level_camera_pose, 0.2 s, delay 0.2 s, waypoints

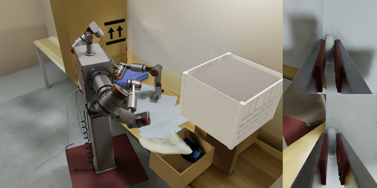R -172 1271 1571, -26 97 -4, -9 1 100, 8. L 140 1292 1829, 0 100 0, 6 0 -100, 8. Camera 1308, 0 56 83, 100 0 0
R457818643474597496491501600008 L535823707500600500506500400008

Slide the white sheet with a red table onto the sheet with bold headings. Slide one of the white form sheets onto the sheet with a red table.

R475813633475596491485505599000 L535823707500600499506499400000
